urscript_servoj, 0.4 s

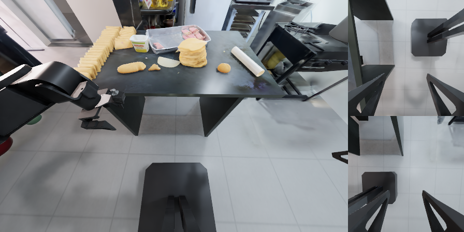R joints 56 43 -66 -121 -73 12 81, 258 -505 85, 37 0 -93, -1 -100 -1, 71. L joints 38 -62 -42 119 81 -45 -88, 396 237 80, -1 -26 -96, -100 2 0, 90. Torso joints 40. Base. Camera 218 25 395, 50 0 -87, 0 -100 0
servoj([0.9843, 0.7531, -1.1554, -2.1155, -1.2692, 0.2091, 1.4153]) # right
rq_move(74) # right
servoj([0.6712, -1.0837, -0.7417, 2.0705, 1.4052, -0.7810, -1.5429]) # left
rq_move(26) # left
set_torso([0.040])
set_base([0.000, 0.000, 0.0000])

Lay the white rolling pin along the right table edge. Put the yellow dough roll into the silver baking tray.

rq_move(72) # right
set_base([0.020, -0.004, 0.0115])
